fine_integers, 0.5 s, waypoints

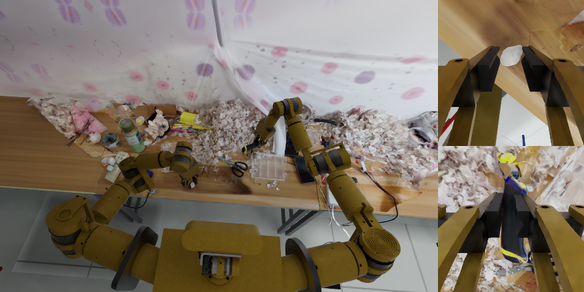R 615 -174 77, 17 8 -98, -84 -52 -18, 13. L 353 159 52, 0 1 -100, 70 -72 0, 27. Camera -93 6 1202, 51 2 -86, 7 -100 1
61467,-17424,7668,-26038,14576,-1580,1266,35305,15915,5158,-29075,-11773,-38,2676

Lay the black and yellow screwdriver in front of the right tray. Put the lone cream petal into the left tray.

43561,-20411,7874,-23860,17973,-1893,0,47698,23909,7128,-29947,-6853,-2635,2370
